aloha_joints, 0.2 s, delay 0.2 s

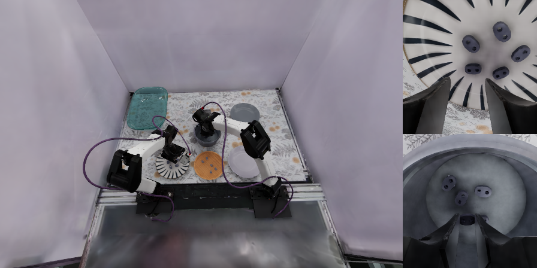R joints 45 125 97 -41 14 39, 355 20 38, 42 7 -91, 6 -100 -5, 20. L joints -22 82 46 -52 10 100, 219 223 38, -3 -18 -98, -86 51 -7, 45. Camera -179 38 941, 51 1 -86, -2 -100 -2
[-0.378, 1.425, 0.806, -0.900, 0.179, 1.742, 0.50, 0.778, 2.183, 1.699, -0.709, 0.242, 0.687, 0.22]

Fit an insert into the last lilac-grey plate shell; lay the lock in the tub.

[-0.378, 1.425, 0.806, -0.900, 0.179, 1.745, 0.50, 0.784, 2.203, 1.696, -0.692, 0.329, 0.693, 0.00]
